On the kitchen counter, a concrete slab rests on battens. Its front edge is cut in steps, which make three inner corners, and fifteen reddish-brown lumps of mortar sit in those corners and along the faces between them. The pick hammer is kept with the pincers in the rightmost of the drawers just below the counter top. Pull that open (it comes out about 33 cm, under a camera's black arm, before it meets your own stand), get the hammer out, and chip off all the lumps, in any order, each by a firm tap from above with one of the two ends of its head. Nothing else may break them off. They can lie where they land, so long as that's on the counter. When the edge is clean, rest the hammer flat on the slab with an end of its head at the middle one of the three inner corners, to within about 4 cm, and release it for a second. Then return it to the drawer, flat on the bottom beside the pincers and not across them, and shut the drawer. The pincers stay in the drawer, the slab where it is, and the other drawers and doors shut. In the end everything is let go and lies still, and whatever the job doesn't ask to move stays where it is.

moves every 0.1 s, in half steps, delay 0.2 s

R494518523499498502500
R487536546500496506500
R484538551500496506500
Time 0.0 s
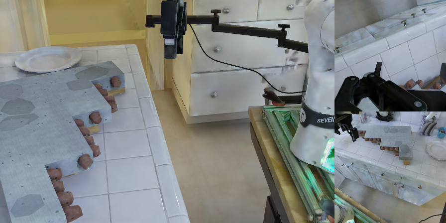C531 R502585438499596471481472406087e620501476

R481548567502496509492
R479552575502494509492
R477558581503494511494
R484544564504496509500
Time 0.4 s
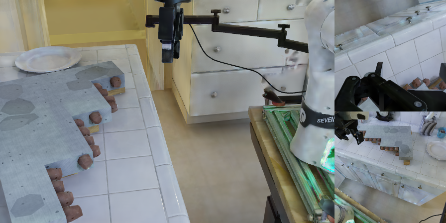C531 R500590445497596471483471406082e618501476

R484546564504494509500
R483546568504494509500
R480554578503494511500
R486542565504494509500
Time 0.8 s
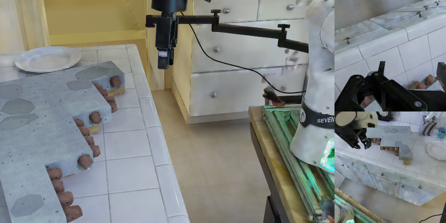C531 R497596453495595471485470406079e617500477

R487546567504494509492
R486548571506494510492
R484554581505494512494
R489542563506494510500
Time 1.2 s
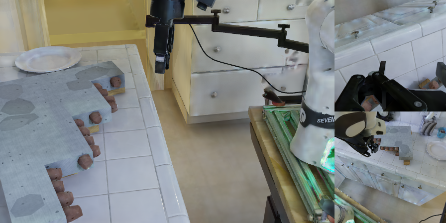C531 R495603462492595471488470405078e614500477

R489544568506494510500
R489546570505494512500
R488552580505494512500
R490542564504496509500
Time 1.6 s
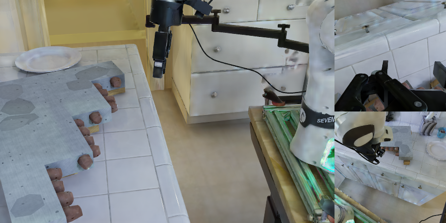C531 R493610472488595472492471405071e610499478

R492544566504496509491
R489544568503496511491
R489550576504494514493
R492540560503496511500
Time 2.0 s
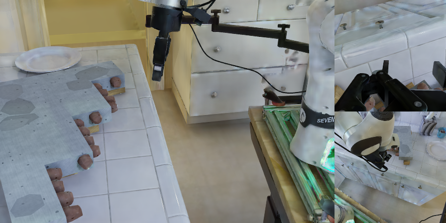C531 R492617482484595473495472404066e605499480

R493542562504496509500
R492544566505496512500
R491548578504496514500
R493538560505498512500
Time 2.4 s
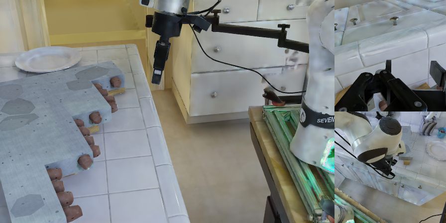C531 R491623492481595475498474404062e600498481

R497540563506496510495
R494542565507496512495
R494546575508496515495
R493536560507496510500
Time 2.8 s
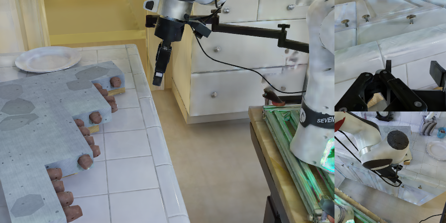C531 R491629502476594476500476403060e594498482

R494536565510496509500
R493536571513496512500
R491540583515496514500
R494532567512498510500
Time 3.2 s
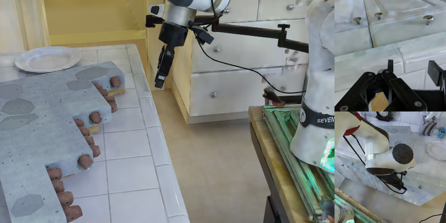C531 R492635511472593479502478402057e588499483

R496534574514498510500
R492534579516496511500
R494538590519496514500
R495530571516496509500
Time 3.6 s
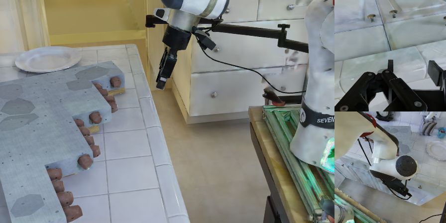C531 R493640521466592482504483402057e581500483

R496536576518498509500
R493538583518498511500
R494544596522498512500
R494550604523498513500
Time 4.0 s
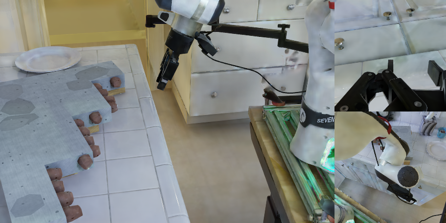C531 R493645529462591487505488401057e574502483

R489554601523498515500
R484554593521498514500
R483544570516496511500
R481540561514496510500
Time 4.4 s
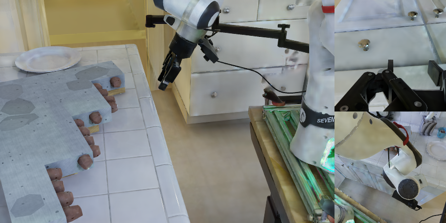C531 R494652543454589498505500400057e562507484

R479532552514496510500
R479528546513498512500
R482524543512498510500
R485520537510498509500
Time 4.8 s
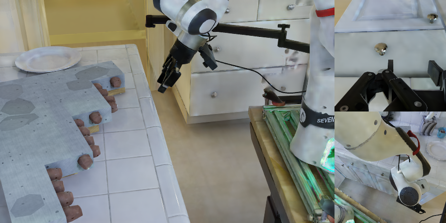C531 R493657551451587503505506400057e554511486

R487516532508498508500
R486512527506498508500
R487510525506498508500
R487508525506498508500
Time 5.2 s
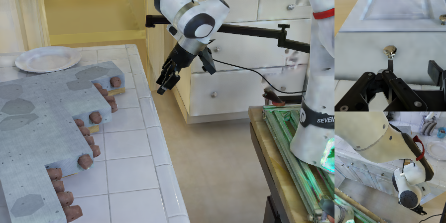C531 R492661556448585507504511401057e549515487

R489508526506498508500
R490506522505498505500
R491502516505498505500
R490500512503498505500
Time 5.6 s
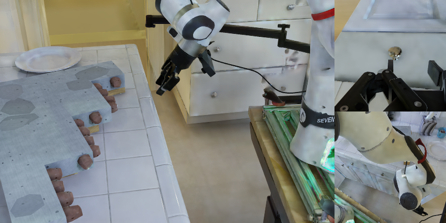C531 R491662558447584509504513401057e547517488

R491498510
R492496508
R492496508
R493496509
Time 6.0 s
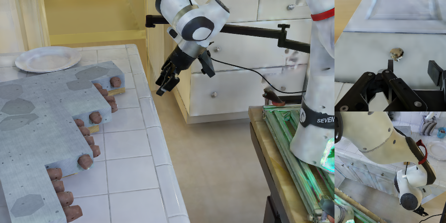C531 R491663559447584509505514401057e546518488

R496498505
hold
hold
hold
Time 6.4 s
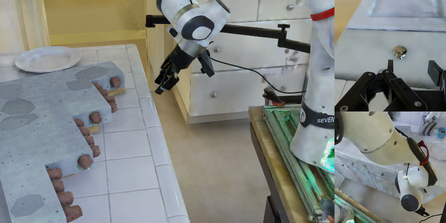C531 R490663560445583510505515401057e546518489

hold
hold
hold
hold
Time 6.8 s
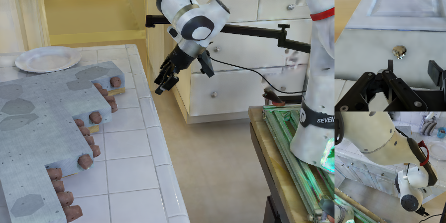C531 R490663560445583510505515401057e546518490

R485522510
R470544519
R456566525
R448584529
R460572524
R465566519
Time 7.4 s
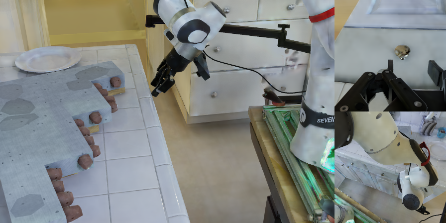C531 R486667561444582510505515401057e542522490

R469556516
R478536512500502500488
R485520510500502500488
R493508509500502500491
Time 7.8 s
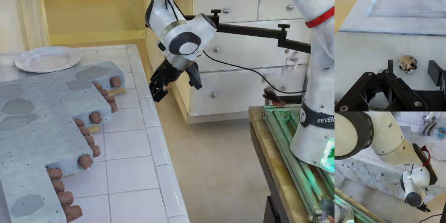C531 R481676563445583510506515401056e534531492

R496500505
R497498503
hold
hold
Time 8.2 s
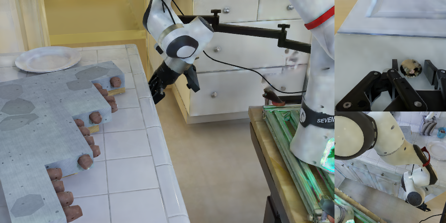C531 R480678564445583510505516401045e533533492

hold
hold
hold
R501500498498500499460
R501500498498500499460
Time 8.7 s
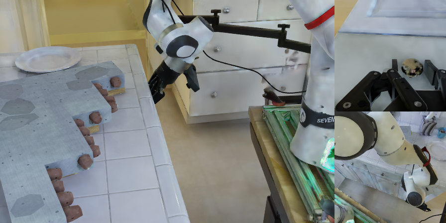C531 R480678564445583510505516401045e533533492

R501500498500500500460
R501500498500500500466
R500498500500500500468
R500498500500500500468
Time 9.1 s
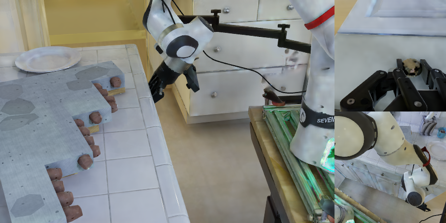C531 R479678564445583510504515401032e533533492

R500498500500500500468
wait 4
R531498507504504493490
R561500513506510487490
R569500513506512485490
R598500519510518480490e503488474
R620500523511522476490e502486469
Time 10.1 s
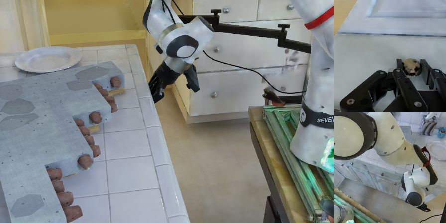C531 R480678564445583510504515401032e533533492

R632500524514524473490
R640500527514526471490
R642500527514526471490
R638498526514524473490
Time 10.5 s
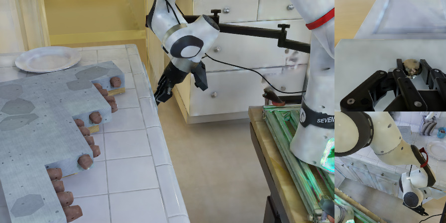C531 R490678566453586517498518402032e533532490

R608498522510518478490
R579498516509512484490e495502480
R553498511507508490526e494504484
R535498508507506491526
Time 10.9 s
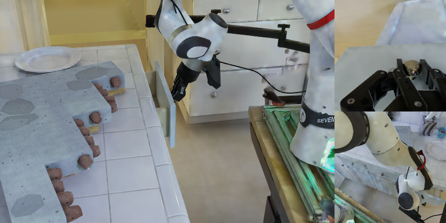C531 R503678568462589524492522403031e533531488

R527498508506504493526
R521498506504502493519
R512498501504500495511
R504498499
